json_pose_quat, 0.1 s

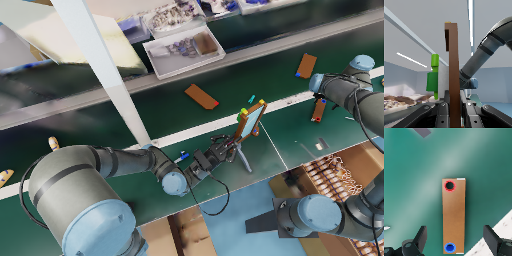R 541 -642 56, 0 0 -100, 49 87 0, 87. L 268 -124 267, 52 -74 42, -82 -57 1, 18. Camera -80 39 1008, 46 1 -89, -1 -100 -2
{"right": {"position": [0.541, -0.642, 0.056], "rotation": [0.001, 0.251, 0.968, -0.001], "gripper": 0.087}, "left": {"position": [0.268, -0.124, 0.267], "rotation": [0.395, 0.477, -0.246, 0.746], "gripper": 0.018}}

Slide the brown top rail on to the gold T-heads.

{"right": {"position": [0.539, -0.642, 0.054], "rotation": [0.000, 0.251, 0.968, -0.001], "gripper": 0.085}, "left": {"gripper": 0.000}}
